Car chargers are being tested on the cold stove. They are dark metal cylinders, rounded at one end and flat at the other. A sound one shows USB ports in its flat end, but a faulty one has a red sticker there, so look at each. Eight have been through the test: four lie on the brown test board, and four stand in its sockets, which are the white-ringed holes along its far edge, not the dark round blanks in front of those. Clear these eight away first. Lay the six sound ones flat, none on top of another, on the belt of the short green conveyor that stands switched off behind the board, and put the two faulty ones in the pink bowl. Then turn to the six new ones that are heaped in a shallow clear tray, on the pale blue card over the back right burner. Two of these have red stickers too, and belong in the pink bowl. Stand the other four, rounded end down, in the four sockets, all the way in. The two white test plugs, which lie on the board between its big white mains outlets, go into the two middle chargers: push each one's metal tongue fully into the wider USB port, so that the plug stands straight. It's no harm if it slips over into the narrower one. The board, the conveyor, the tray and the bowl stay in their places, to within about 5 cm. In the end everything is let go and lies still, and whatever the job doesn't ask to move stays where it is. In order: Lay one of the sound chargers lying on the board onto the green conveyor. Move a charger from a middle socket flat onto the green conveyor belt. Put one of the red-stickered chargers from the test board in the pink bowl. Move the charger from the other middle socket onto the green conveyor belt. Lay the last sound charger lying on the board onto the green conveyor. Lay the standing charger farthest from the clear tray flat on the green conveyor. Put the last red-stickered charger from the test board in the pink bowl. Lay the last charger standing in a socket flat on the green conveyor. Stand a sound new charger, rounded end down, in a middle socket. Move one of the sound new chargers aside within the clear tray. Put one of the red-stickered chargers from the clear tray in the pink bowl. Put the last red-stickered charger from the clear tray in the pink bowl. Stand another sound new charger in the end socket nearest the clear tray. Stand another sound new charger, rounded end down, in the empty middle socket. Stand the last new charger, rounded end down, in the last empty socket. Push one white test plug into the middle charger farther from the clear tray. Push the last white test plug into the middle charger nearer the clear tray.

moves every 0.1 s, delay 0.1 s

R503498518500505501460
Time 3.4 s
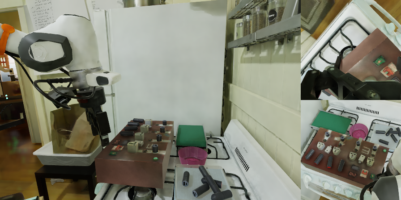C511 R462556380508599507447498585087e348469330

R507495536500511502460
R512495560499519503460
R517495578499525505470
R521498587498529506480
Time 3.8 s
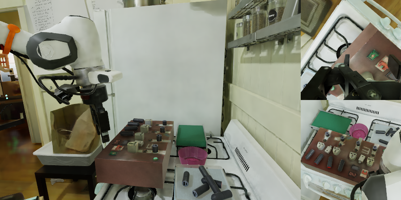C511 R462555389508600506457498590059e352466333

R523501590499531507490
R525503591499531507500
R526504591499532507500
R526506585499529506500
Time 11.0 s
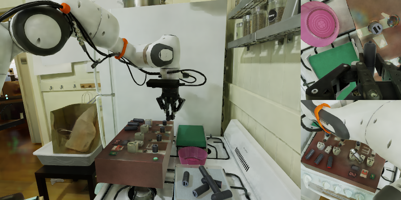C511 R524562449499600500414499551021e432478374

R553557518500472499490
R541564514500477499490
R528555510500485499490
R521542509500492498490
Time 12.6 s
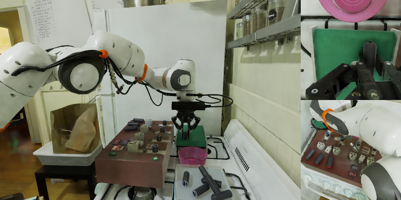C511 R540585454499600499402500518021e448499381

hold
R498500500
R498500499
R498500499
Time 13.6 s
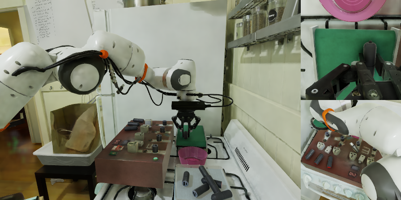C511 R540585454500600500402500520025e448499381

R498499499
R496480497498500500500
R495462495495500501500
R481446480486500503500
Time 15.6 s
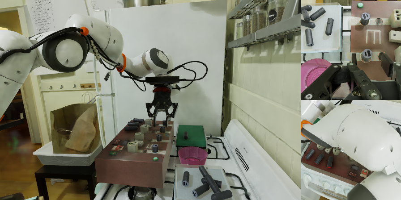C511 R509560423488577437402501520044e434486387

R498501501
R499502502
R500502501
hold
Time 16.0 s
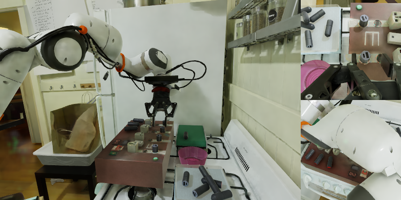C511 R508560423488576436402501519044e433486386

R501501502
R500501502
R500501503
R501501502
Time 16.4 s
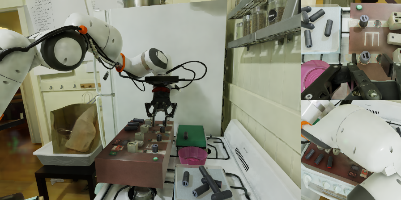C511 R508560423487576436402500519044e433486386

R501500502
R502500502
R501511493
R500522485
R499529484
R498532485
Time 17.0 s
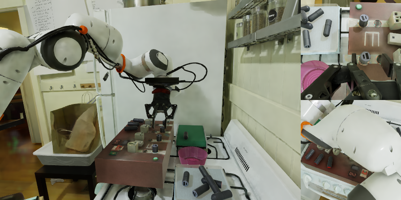C511 R508562422486576436402499519044e433486386

R497526490
R497520494
R497512497501501497500
R498507499501501497500
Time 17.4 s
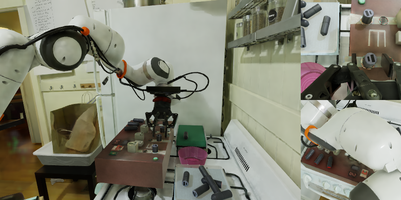C511 R508570419486575436402497519044e434486385

R498504499501502496460
R499502500501502496460
R499502500501501496460
R499502500502501497469
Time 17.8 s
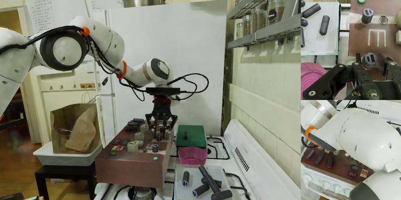C511 R507571418486575436402497519026e434486385

R499498499501501497479
R499493499501501498479
R499486499501500499479
R499479499
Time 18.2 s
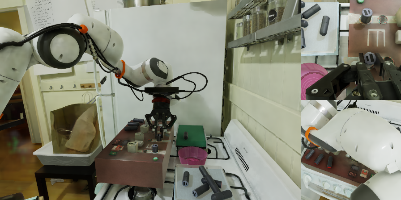C511 R507570418487576436402500520021e433484384

R499474499
R499469499
R500468499
R500468500
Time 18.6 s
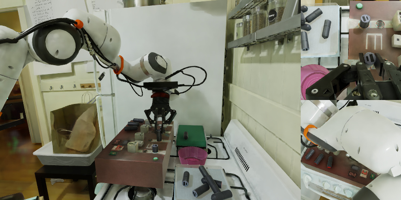C511 R507564418488577438402501520021e431482383

R501476500498499502490
R500485500498499503490
R500491501498499504490
R500494501498499504490
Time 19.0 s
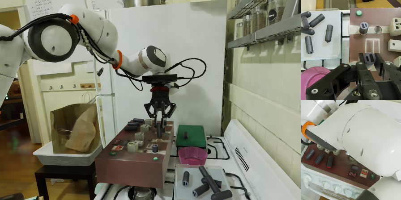C511 R507559418489578438402503521021e430480382

R500495501498499504490
R501495501498499504490
R502496503498499503490
R503498504
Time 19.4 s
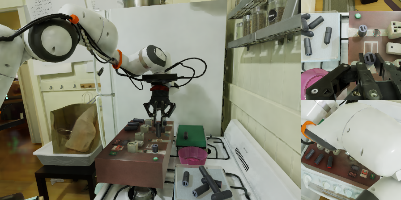C511 R506557417487577437402501520021e430480382

R503500504
R503501503
R503500501
R502499499
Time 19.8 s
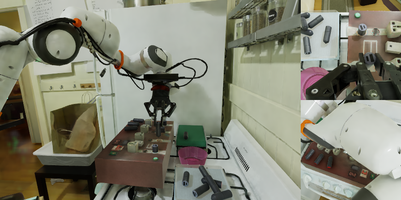C511 R507558419486576437402499520021e431482384

R501498498
R501498498
R500499498
R500499498
R500499498
R500499498
hold
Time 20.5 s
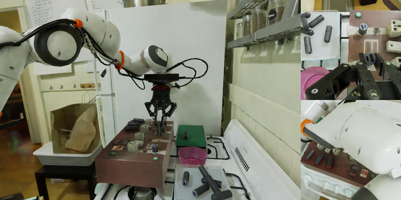C511 R507557419486576437402499520021e432483384

hold
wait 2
R510501506510500498490
R521503514519500496490
R532507522530500495490
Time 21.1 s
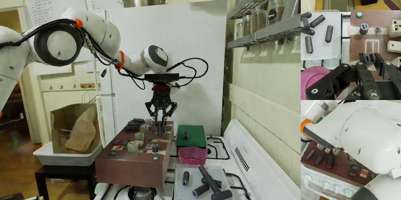C511 R509557419488578438402500520021e432482383

R536510525538500494490
R536512526541501494490
R534513525542501494490
R530514525543501494490
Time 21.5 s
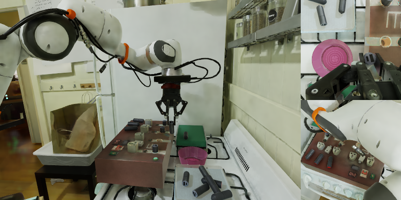C511 R522560427495594467402501519021e432479376

R528515526543501493490
R527515525543501493490
R527514524542502493490
R528514523542502493490
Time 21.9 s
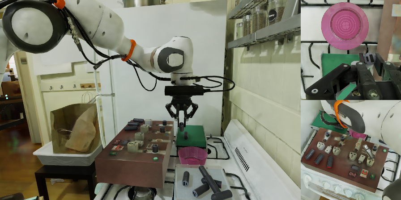C511 R533565435501600510402499518021e432475367

R530515522541503492490
R533518522541503492490
R537522523541503492490
R536532520537504493490
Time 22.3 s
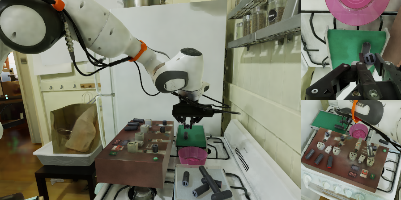C511 R541569442507587549401499517021e435476360

R535540516533504494490
R527538510523504496490
R521532506514505497490
R517515504508505498490
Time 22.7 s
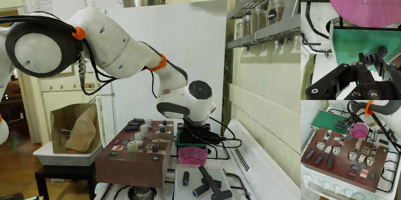C511 R546581446511569571401499516021e445484353

R515501505506505498490
R500500500500500500490
R500500500
R501501497
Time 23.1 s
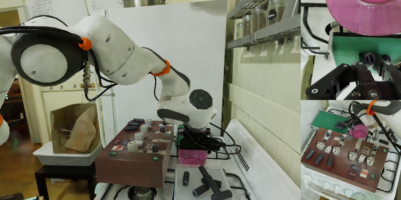C511 R546584447511567573401500515021e448487351

R502501496
R502501495
R503501495
R503498495
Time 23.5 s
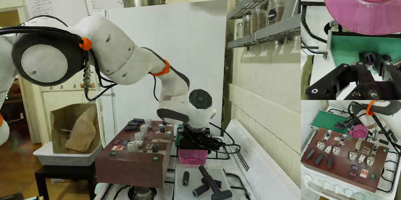C511 R546584447511567573401500514021e448487351

R502496496
R506494496501503500490
R511492497503504500490
R514493496504506500490
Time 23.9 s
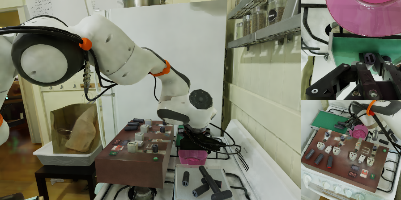C511 R547584447511568573401500515021e448487351

R517494497505507500490
R515496500504506500490
R513498502504505500490
R511499504504504500490
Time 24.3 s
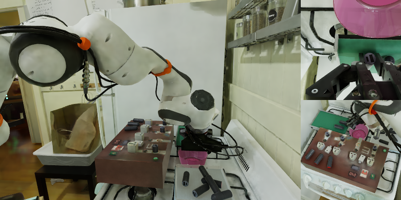C511 R548584445512567573401499517021e448487351

R511499504504504500490
R511499504504504500490
R511498504503504499490
R511497504503504499490
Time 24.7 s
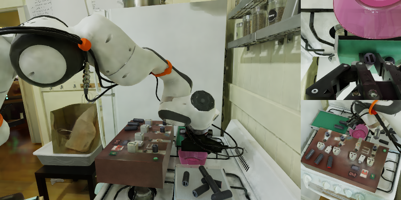C511 R549584445512567573402499518021e448487350

R509497504503503499490
R506498504502502499490
R503500502
R501500501
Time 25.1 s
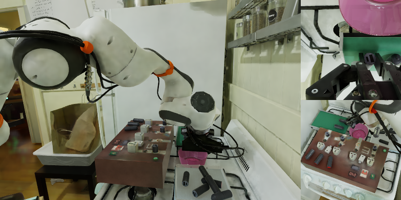C511 R551584445515565574402499521021e449488350

hold
hold
hold
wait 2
R499500499500500500514
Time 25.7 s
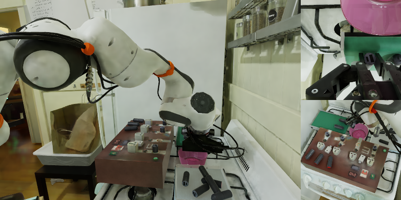C511 R551584446516565575402499521021e449489350

R499499499500500500509
R499499499500500500509
hold
R497483499499501502500
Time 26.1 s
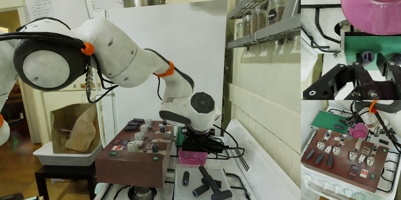C511 R551584446516564575402500521030e449488350

R496466500497503504500
R479452500493509511500
R461445501488513518500
R442452499483517524515
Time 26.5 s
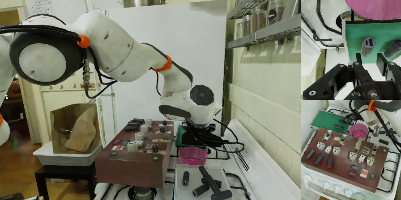C511 R552576447517565574403496526030e446485352

R429463495480521526515
R424474489478525526511
R423483485477527525500
R425489482476529524500
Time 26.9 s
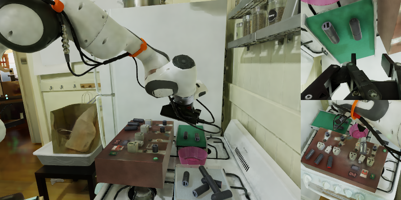C511 R536564452512578562413479544045e431473359

R427492481476530523500
R428493482476532521500
R430494482477533519500
R430495483476534516500
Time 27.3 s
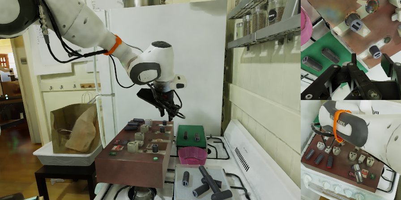C511 R516561453507590542434472570044e417466363

R431496482476535514500
R431497482476535511500
R431497483476535509500
R434499483477533506500
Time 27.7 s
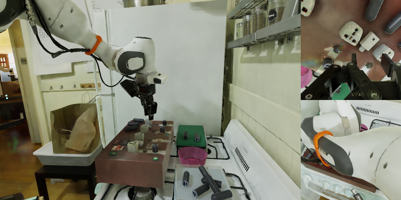C511 R495560454501598522463480591044e407462364

R437501483478531504500
R458501483483522502500
R478501482489514500500
R494500481492509499500
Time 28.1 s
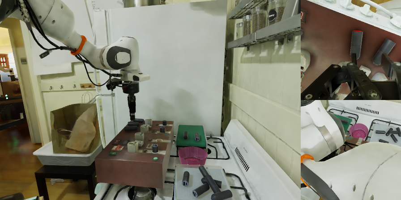C511 R477560455498600506487494599044e402461364

R501500480494506498500
R502499481494505498500
R502498482494505498500
R501498486496504498500
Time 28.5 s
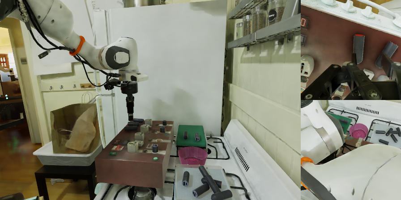C511 R477560453498600503491497600044e401461364

R500497491497502499500
R499498495
R499499498
hold
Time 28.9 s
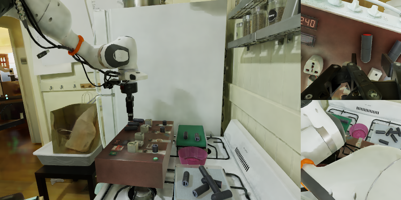C511 R477560450499600500493500600044e400460364

R499501502
R500501502
R500501502
R500501502
R500501502
R500501502
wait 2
R502515503
R503529504501501500500
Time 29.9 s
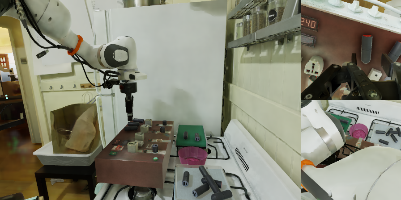C511 R476560450499600499493501600044e400460364

R503536504
R504538505
R504531505
R504524506
